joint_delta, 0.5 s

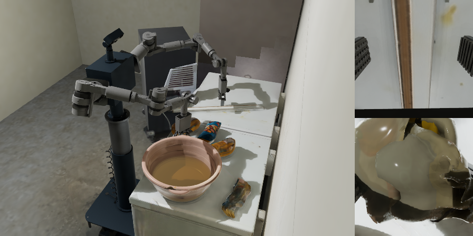R joints -6 93 12 -55 85 81 -83, 410 -30 43, -3 -5 -100, 45 89 -5, 73. L joints 12 40 -3 -79 -98 71 -62, 531 484 59, 1 0 -100, 40 -92 0, 79. Camera 903 -1476 1269, -28 78 -56, 94 34 0

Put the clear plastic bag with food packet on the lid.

R511496504492507510506507 L500500500500500500500502
